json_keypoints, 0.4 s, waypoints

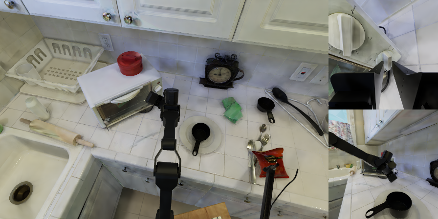R 582 -107 69, 85 16 -50, -22 -76 -61, 12. Camera -7 -6 820, 56 -12 -82, -23 -97 -1
{"arm": {"points": [479.4, -125.9, 129.4, 585.0, -94.9, 79.1, 578.1, -119.1, 59.7]}}

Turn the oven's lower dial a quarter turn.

{"arm": {"points": [480.8, -127.9, 128.9, 588.2, -107.9, 78.3, 578.5, -109.7, 60.9]}}
